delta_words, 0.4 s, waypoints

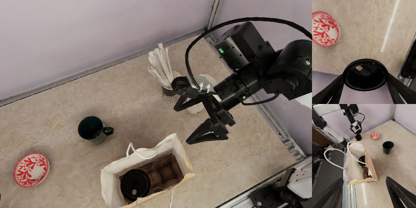R 67 420 158, -75 56 -36, -20 33 92, 94. L -426 611 -91, 16 98 15, 59 3 -81, 90. Camera 762, 0 90 44, 100 0 0

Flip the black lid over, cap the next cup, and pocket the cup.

R left 25 up 1 away 31 tipnear 29 cw 13 tipleft 4 open 1 L right 97 up 72 away 97 tipaway 16 cw 1 tipright 27 close 4
